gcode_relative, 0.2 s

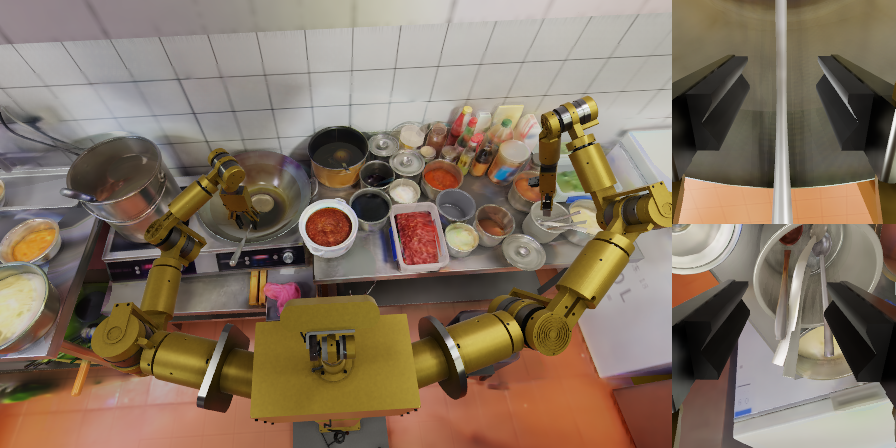R 433 -719 455, -6 -41 -91, 92 -38 11, 45. L 529 304 281, 0 1 -100, -12 -99 -1, 41. Camera -181 -10 1428, 52 -1 -85, -5 -100 -2

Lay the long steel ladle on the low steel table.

T1 G91 G1 X0.0 Y0.0 Z0.0 A0.0 B0.0 C0.0 S46.1
T2 G91 G1 X0.4 Y-0.1 Z-10.4 A0.0 B0.0 C0.0 S42.0
